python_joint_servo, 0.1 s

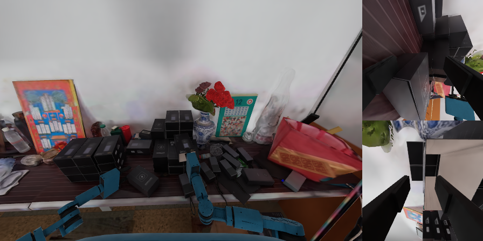R joints 128 -91 5 77 -54 -67 6, 572 -36 226, 98 20 -1, -1 0 -100, 39. L joints -80 -57 123 -103 8 4 -115, 539 339 81, 79 -54 -30, 19 -24 95, 72. Torso joints 404. Base. Camera 55 -2 776, 85 0 -53, 0 -100 0
right.servo_j([2.236, -1.590, 0.087, 1.348, -0.940, -1.175, 0.110])
right.gripper.move(0.039)
left.servo_j([-1.393, -0.986, 2.151, -1.802, 0.144, 0.062, -2.008])
left.gripper.move(0.072)
torso.move(0.404)
base.move(0.000, 0.000, 0.000)

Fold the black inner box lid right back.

right.servo_j([2.215, -1.581, 0.083, 1.384, -0.953, -1.197, 0.094])
left.servo_j([-1.389, -0.966, 2.148, -1.850, 0.142, 0.078, -2.018])
